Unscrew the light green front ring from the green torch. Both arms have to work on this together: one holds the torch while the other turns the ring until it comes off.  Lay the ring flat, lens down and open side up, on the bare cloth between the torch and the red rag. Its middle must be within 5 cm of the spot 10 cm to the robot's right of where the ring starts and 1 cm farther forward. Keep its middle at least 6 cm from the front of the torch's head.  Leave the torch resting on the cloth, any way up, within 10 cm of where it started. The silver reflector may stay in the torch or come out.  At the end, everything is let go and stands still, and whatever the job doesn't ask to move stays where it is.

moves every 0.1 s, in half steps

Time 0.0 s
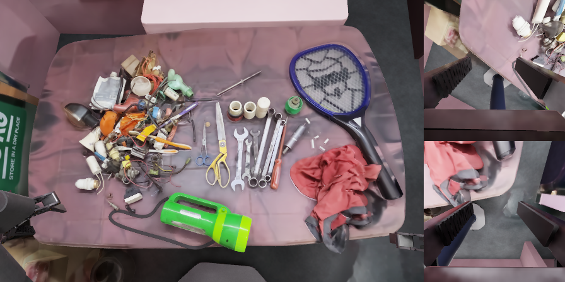C575 R603676235499600500600501493074e625644179 L392668244498600491578507562074e413642200

L517502500498496499500
L532500501498492499500
L571502498497486498500
L602504496498478496500
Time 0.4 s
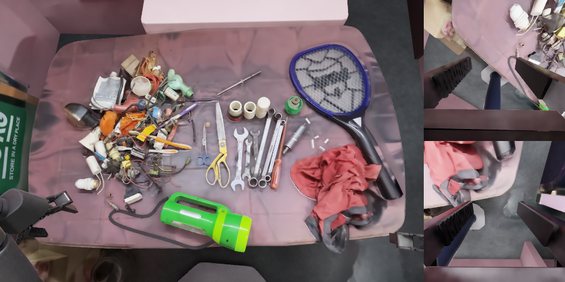C575 R603676235499600500600501493074e625644179 L402669243500599488573508568074e418642199

L624506497501478496500
L627506496501478496500e521514481
L621510495502478497500
L618512495507478498500
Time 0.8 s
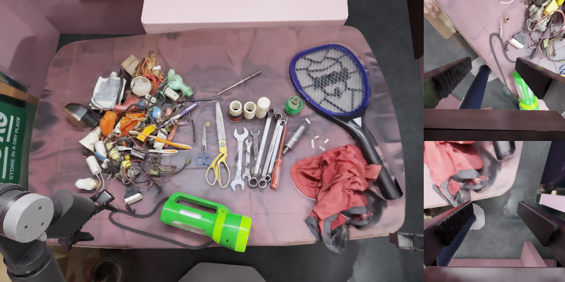C575 R603676235499600500600501493074e625644179 L428671242505599489558506581074e425644195

L620512496512478497500
L618512495515478496500
L621514495516478492500
L621516495517478490500e496526475
